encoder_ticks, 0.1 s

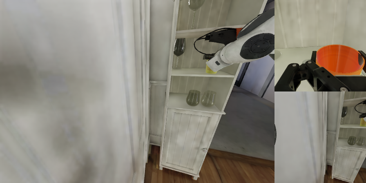R joints 13 -10 3 -141 -122 130 -39, 618 52 346, 91 -40 -13, -40 -91 1, 75. Camera 21 557 382, 92 -2 -38, -3 -100 -3
2199,1938,2086,449,661,3533,1603,75

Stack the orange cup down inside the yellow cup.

2199,1937,2086,447,662,3536,1609,88
